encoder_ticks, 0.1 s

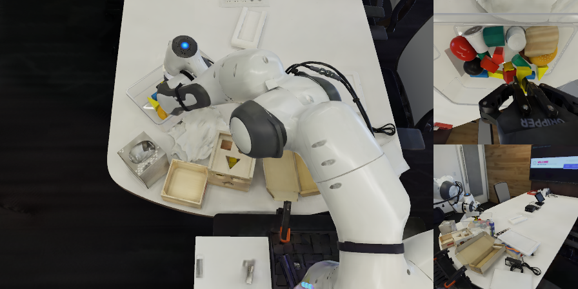R joints 26 74 8 -65 -12 162 -7, 696 447 85, 32 23 -92, -68 73 -5, 16. Camera -10 293 1008, 45 -2 -89, -1 -100 1
2348,2888,2138,1304,1907,3895,1970,16

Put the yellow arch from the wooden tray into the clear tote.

2348,2907,2137,1330,1910,3895,1977,44
